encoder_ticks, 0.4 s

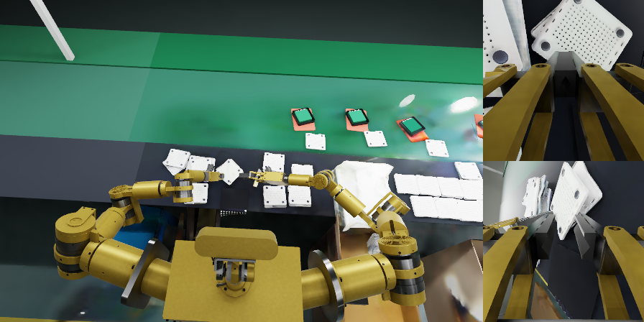R joints -60 59 50 -84 77 41 27, 486 -5 58, 27 82 -50, 18 -55 -81, 23. L joints 38 77 -19 -98 -26 85 -83, 496 107 32, 47 -29 -83, -14 -96 26, 0. Camera -155 -5 1277, 51 1 -86, 5 -100 2
1362,2715,2620,1090,2926,2513,2352,23,2484,2921,1827,935,1753,3011,1098,0

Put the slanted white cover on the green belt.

1362,2715,2620,1090,2926,2513,2352,24,2488,2925,1831,939,1760,3011,1092,0
